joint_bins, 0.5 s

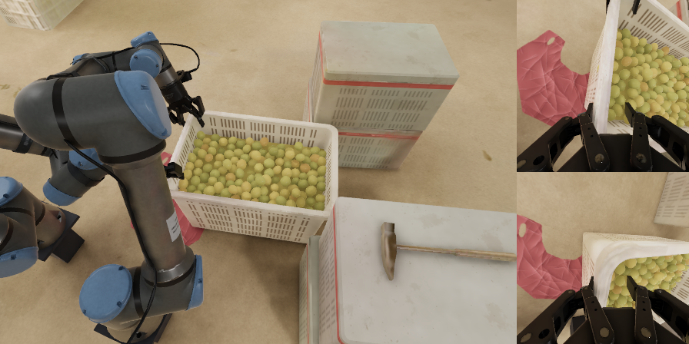R joints -58 -116 -88 -87 72 17, 538 19 280, -2 -47 -88, 52 -76 39, 56. L joints -132 -83 -144 -14 99 -66, 334 -74 286, 50 -10 -86, 52 -76 39, 56. Camera 42 -585 1073, 48 32 -82, 56 -83 0

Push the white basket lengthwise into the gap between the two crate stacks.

129 129 126 130 126 130 164 131 128 126 133 123 131 164
